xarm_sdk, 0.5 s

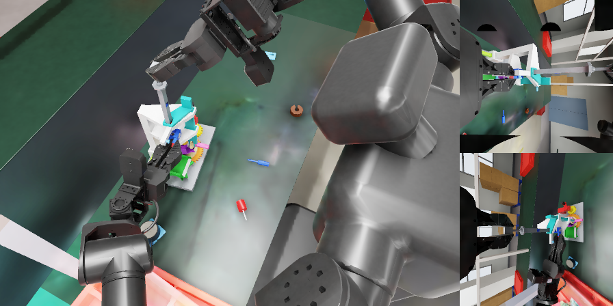R 464 -38 421, 76 16 -63, -21 98 0, 20. L 447 -10 180, 21 -91 -35, -98 -21 -3, 8. Camera 101 321 886, 25 -46 -85, -88 -47 0
right.set_servo_cartesian([463.8, -38.3, 421.0, -179.6, 50.8, -167.4])
right.set_gripper_position(158)
left.set_servo_cartesian([446.9, -9.7, 179.8, -175.4, -69.7, -82.0])
left.set_gripper_position(63)

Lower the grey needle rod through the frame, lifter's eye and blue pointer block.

right.set_servo_cartesian([463.7, -39.3, 407.3, -180.0, 50.9, -167.7])
right.set_gripper_position(0)
left.set_gripper_position(0)
